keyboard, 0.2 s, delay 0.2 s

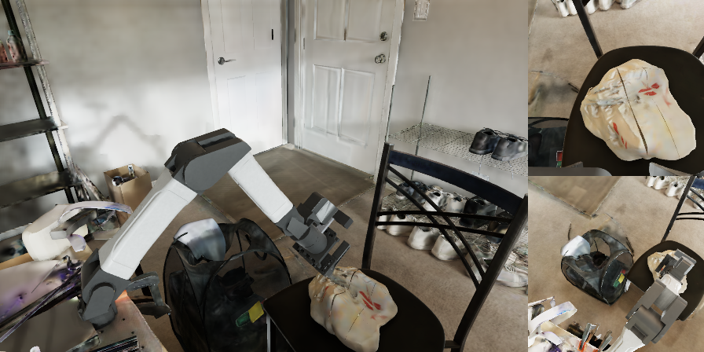R 125 632 730, 47 75 46, 58 13 -81, 73. Camera 564, -2 44 90, 100 4 0

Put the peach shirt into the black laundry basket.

> a1 w1
